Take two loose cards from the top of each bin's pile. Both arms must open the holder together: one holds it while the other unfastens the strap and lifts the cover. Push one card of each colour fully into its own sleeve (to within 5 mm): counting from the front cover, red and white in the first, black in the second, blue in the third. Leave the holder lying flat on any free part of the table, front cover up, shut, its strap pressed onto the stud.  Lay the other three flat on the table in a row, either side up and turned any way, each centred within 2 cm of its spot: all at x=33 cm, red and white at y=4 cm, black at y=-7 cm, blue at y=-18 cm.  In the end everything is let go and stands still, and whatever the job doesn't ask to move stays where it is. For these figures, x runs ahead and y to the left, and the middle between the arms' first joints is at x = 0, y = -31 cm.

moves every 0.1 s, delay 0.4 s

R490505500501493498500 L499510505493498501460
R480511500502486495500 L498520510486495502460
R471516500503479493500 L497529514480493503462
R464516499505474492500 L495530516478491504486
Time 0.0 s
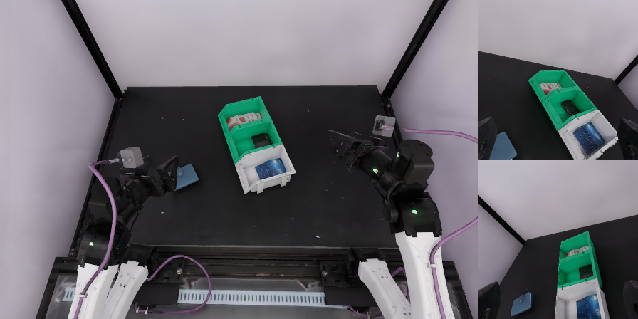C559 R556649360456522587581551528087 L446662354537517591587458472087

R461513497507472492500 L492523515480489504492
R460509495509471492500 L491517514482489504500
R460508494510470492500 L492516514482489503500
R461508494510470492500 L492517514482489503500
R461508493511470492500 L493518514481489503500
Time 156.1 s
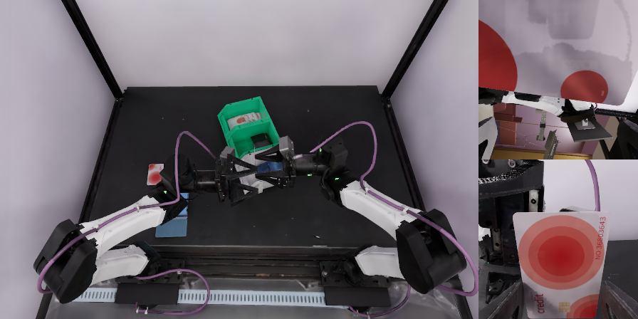C559 R504671349400505504504502600053 L508666337600496500496402518087

L499504508
L499507507497502500500
L498508505497502500500
L498507503497502501500
L498506502497501501500
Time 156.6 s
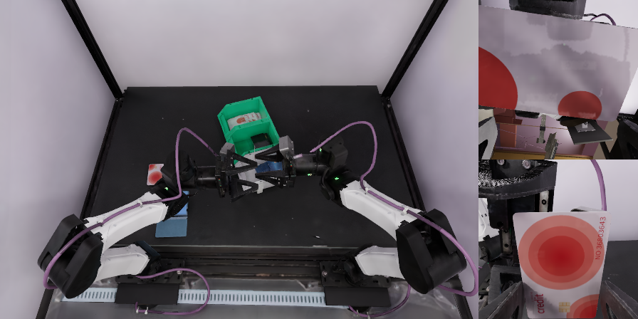C559 R504671349400505504504502600053 L508666341600495501495402517087

L498507502496501501500
L498507503496501501500
L498507503496501501500
L499507502496501502500
L499506501497500501500
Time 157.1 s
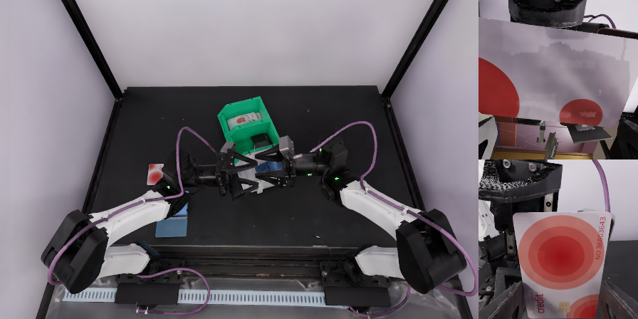C559 R504671349400505504504502600053 L508666341600494500494402516087

L500504499
L500504500
L500504500
L500504500
L500504500
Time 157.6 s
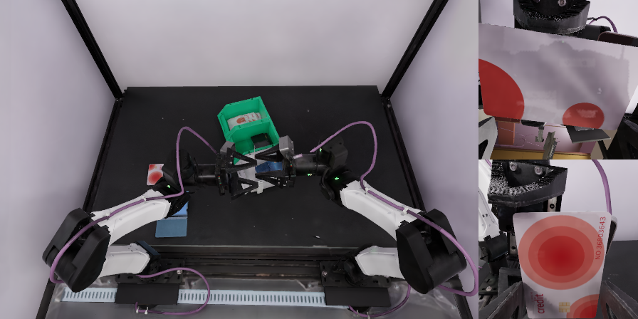C559 R504671349400505504504502600053 L507667342600494500494402519087

L500504500
L499503500
L499503500
hold
hold
hold
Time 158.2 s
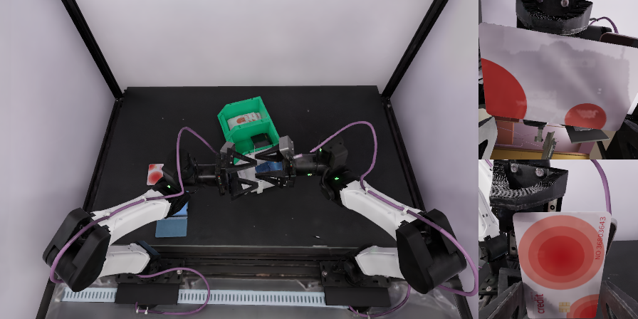C559 R504671349400505504504502600053 L507667342600494500495402520087

L500501502503499501500
L499500505506498500500
L499500506509498500500
L499500508510497500500
L499500508512497500500
L499499509512497500500
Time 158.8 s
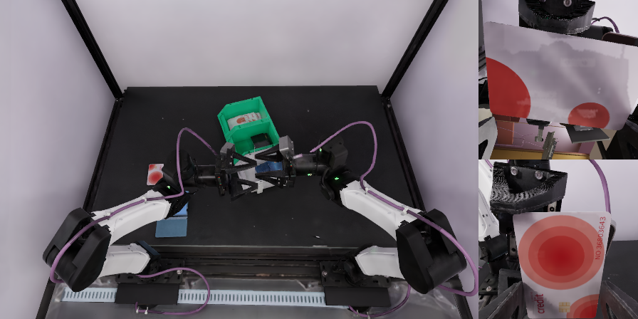C559 R504671349400505504504502600053 L507668342600494500495402519087

L500499507510497500500
L500499505507498500500
L501498503504499500500
L501498503503499500500
L501498503
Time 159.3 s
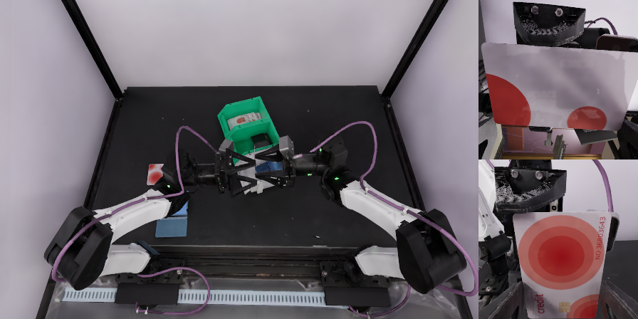C559 R504671349400505504504502600053 L507668344600494501494401509087

L501498503
L501498503
L501498503
L500498502
L500498502
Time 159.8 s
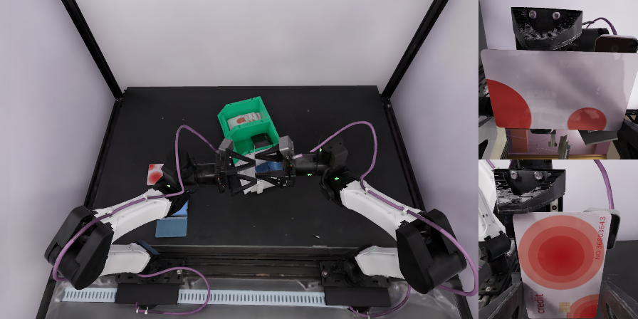C559 R504671349400505504504502600053 L507668344600494502494400506087

L500498502
L500498502
L501498502
L500498501
L500498500
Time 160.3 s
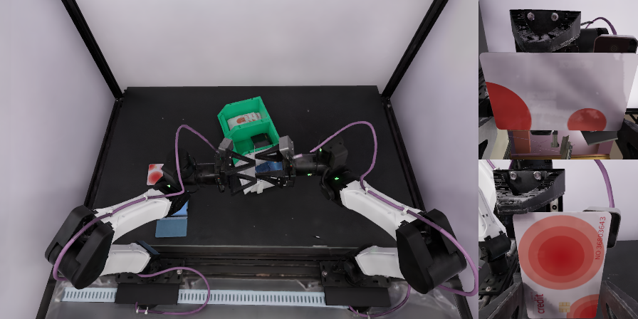C559 R504671349400505504504502600053 L507668345600494502494400504087

hold
hold
hold
hold
hold
hold
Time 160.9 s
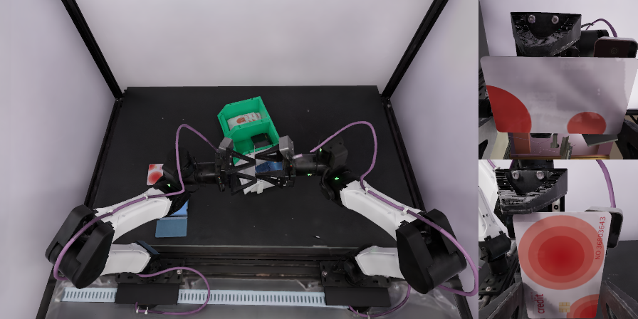C559 R504671349400505504504502600053 L507668345600494502494400504087

hold
hold
hold
hold
R500500500500500500505 L500498499500500500495
L500499499500500500495
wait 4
R500500500500500500517
R500500500500500500517
R500501500500500500513
hold
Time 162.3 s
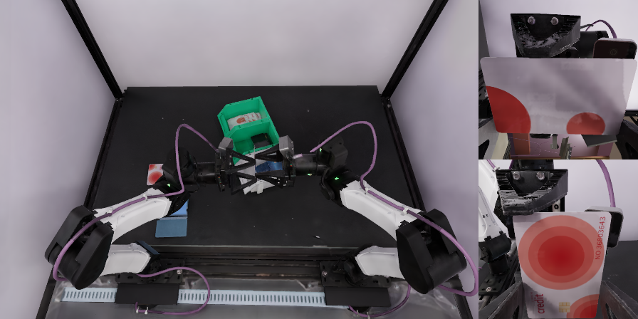C559 R504671349400505504504502600053 L507668345600494503494400505085

hold
hold
R512501500 L492500500
R523500500 L483501499
R530502502498501499494 L474506498500501504500
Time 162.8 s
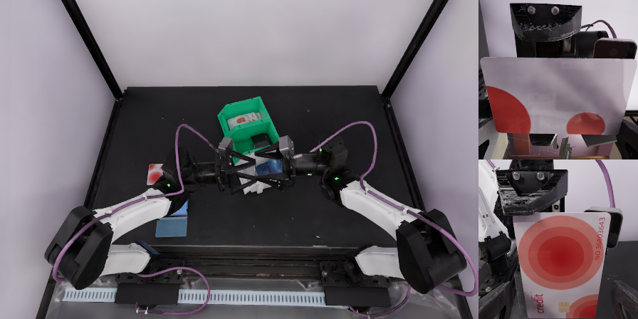C559 R504671349400505504504501600069 L507668345600494503494400505085

R531507503497502497494 L470515495498502509500
R520518507491505492500 L469529489496503518500
R511527512486508487500 L470540487494504524500
R505530519483512483500 L470544486492504528500
R504529525483516482500 L469543486492505529500
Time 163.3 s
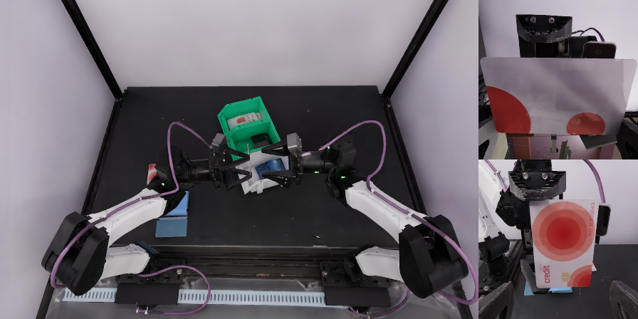C559 R509668350400503506506498600066 L502665347600493506493400502085

R504533528482518480500 L468547483490505530500
R504540530480519479500 L466549479489505530500
R503542530480519478500 L465549477489505530500
R503541528480519478500 L465548478489504530500
R504539527481519478500 L464546479490504529500
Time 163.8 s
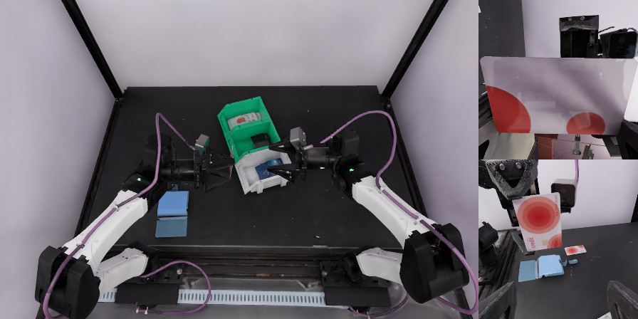C559 R513671356402515515516505599064 L490672347598519510519402502085

R505537527482519479500 L463542480491504529500
R506537527482519479500 L463539481492503529500
R507537526481520479500 L463536482492503528500
R507536526481520479500 L463535483492502528500
R508535525481520479500 L462534485492502528500
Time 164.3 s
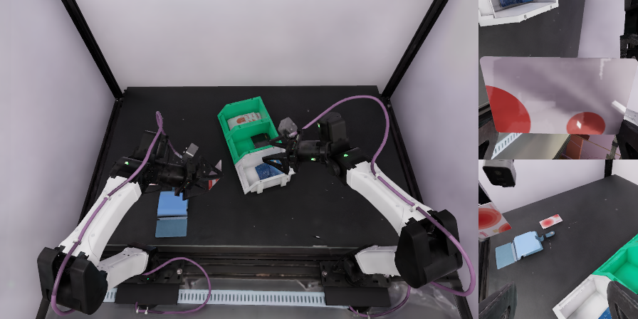C559 R512679367413539529537516591064 L478685344585552507551414509085

R509535524482520479500 L462533486492501528500
R510536523482520479500 L462531487492501528500
R510535521482520479500 L462531488492501528500
R510534521482520479500 L461531488492500528500
R511534520482521479500 L461531487492500528500
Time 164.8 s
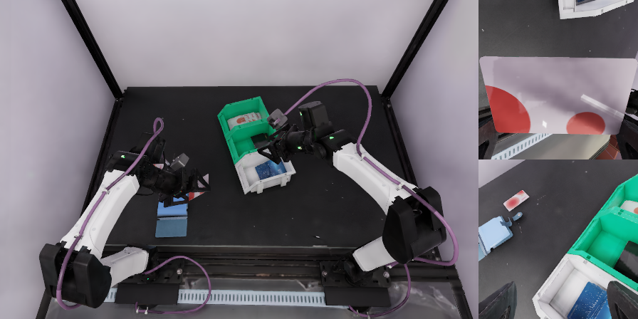C559 R511687378430561536558520579064 L465697340563577503577437511085

R512534519482521478500 L461531486492500529500
R513534517481521478500 L462534483491500529500
R514533516481520478500 L462537481489500530500
R515533514481520478500 L465542480489499527500
R516532510482519478500 L468542482490498524500
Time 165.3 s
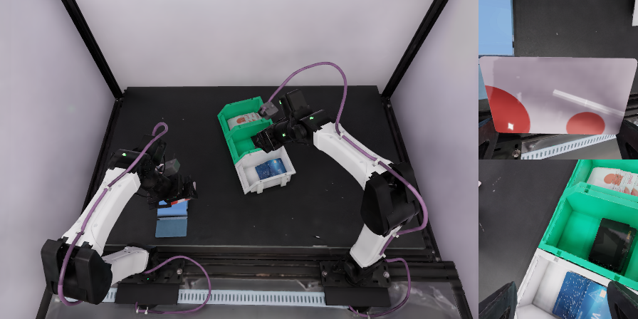C559 R511695389452579537576517563064 L452706340535594504593465513085

R516528502485516482500 L476535484491498518500
R517525496486513484500 L484531489494498511500
R517520493488511486500 L491528492495499506500
R514515496490509488500 L494529491495499504500
R512516496491508489500 L496527491495499503500
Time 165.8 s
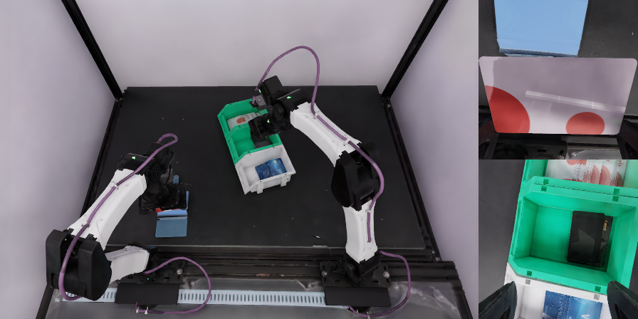C559 R510703400475592531589509544064 L440717336506600498599495514085

R512517494491507490500 L497524491495499502500
R511516493492506490500 L497521491495499502500
R510515493492505491500 L497520490495499502500
R510514494493505491500 L497520488494499502500
R510514495493505491500 L497521487494499502500
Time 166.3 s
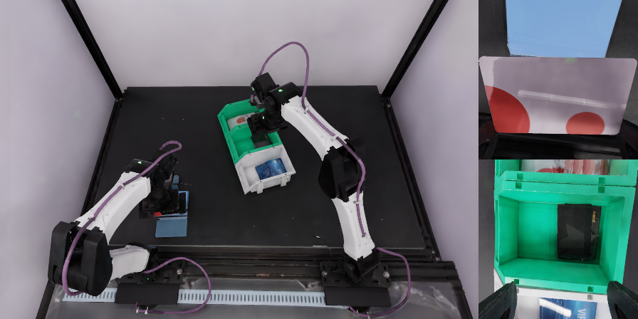C559 R512706403486596526593505535064 L437724336500600497599501514085

R510514494493505492500 L497518487494499502500
R510513492494504492500 L497515487494499502500
R510512490494503493500 L496512487494499502500
R509511491495502494500 L496512486493499502500
R508511492495502494500 L496511485493499502500
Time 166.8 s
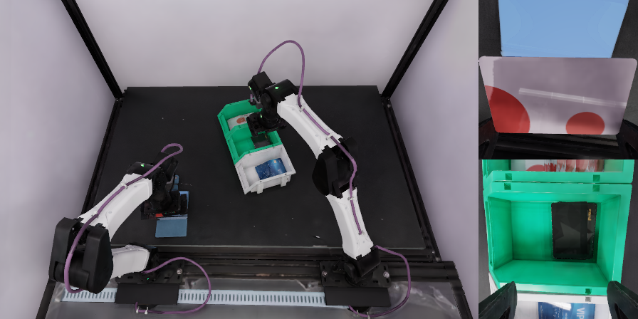C559 R512707404490597523595502532064 L437728337499600498599501514085

R507510493496502495500 L497510487494500501500
R505508495497502496500 L498505492496500501500
R503504497 L499502496
R502501499
hold
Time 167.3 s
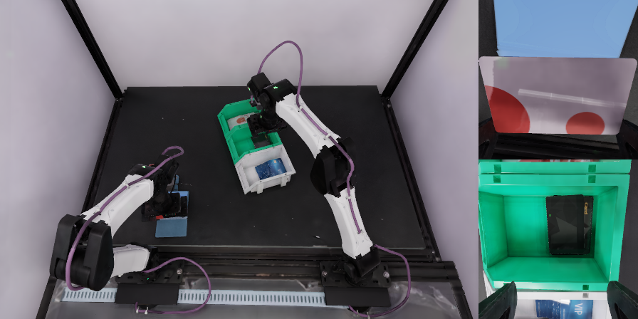C559 R514709403494598520595500530064 L437730335499600496599502515085

hold
hold
R495512509502498497508
R490523517504498494508
R488525519504497493506
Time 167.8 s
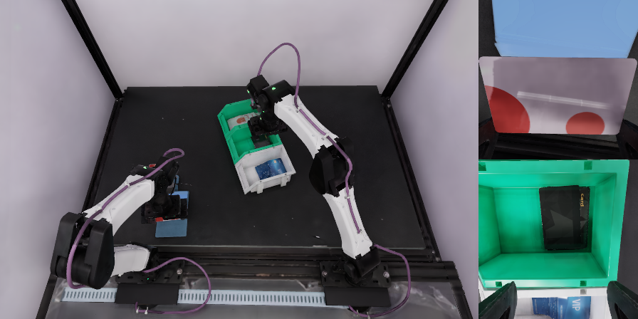C559 R515710402497598518596497529064 L437731334498600494599503515085

R487530521505497492500
R489525520506497492500
R493517518507497493500
R497515515506498496500 L500500497
R500514510504498498500 L501501496
R500513511504498500500 L501501495500499499500
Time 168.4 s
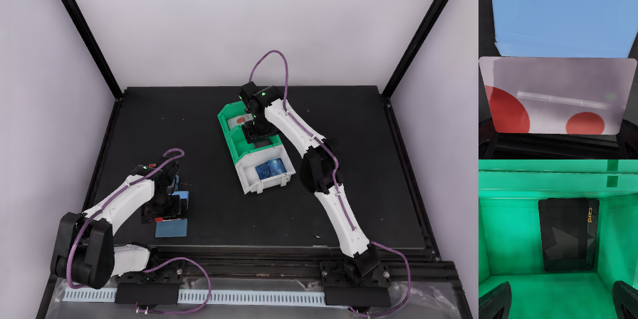C559 R511721406504598519595490530072 L437731334498600494599503515085

R500508509504498500500 L500501496
R499504510504498501500 L501501497
R500503509504498501500 L502500497
R500503508504498501500 L502501496
R502505507503498501500 L502500497
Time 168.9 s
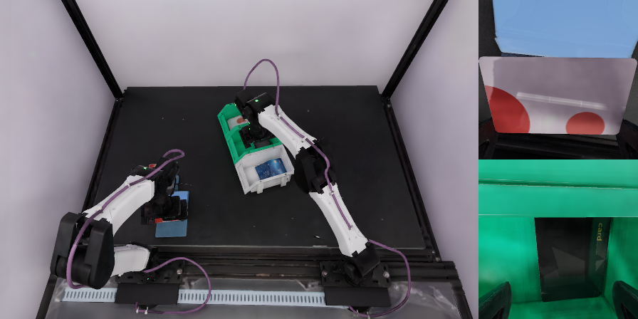C559 R511730408510597521594484531072 L436732333498600493599503515085

R501502508504499501500 L502500497
R501499508504498501500 L502500497
R502497508504499501500 L502501497
R502494508504499502500 L502500498
R502491507504499502500 L503500499
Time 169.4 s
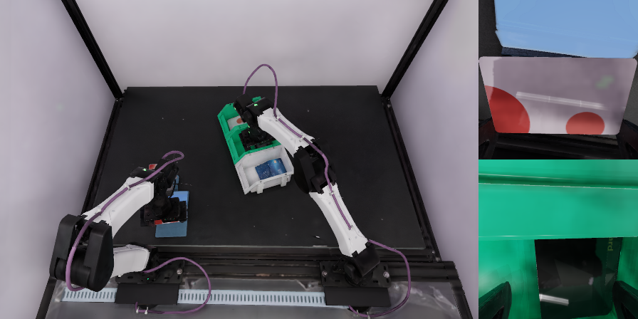C559 R510735409510597521594484531072 L436732332498600493599503516085

R501490507504499502500 L503500499
R501488507504498502500 L503500499
R501487507503498502500 L502500500
R500488507503498502500
R498488504503499501500
